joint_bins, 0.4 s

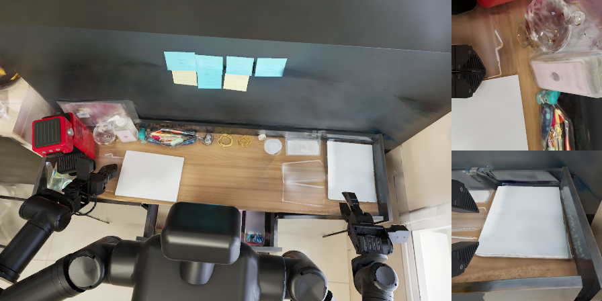R joints 70 -27 -52 -135 -144 7 -32, 268 -480 108, 71 2 -71, -71 -2 -71, 40. L joints 68 58 41 -127 62 29 3, 339 401 32, 63 -14 -76, -21 -98 0, 0. Camera 19 -48 1214, 34 1 -94, 8 -100 2

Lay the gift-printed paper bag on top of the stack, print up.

128 128 128 128 128 128 128 99 125 130 120 133 125 122 129 0
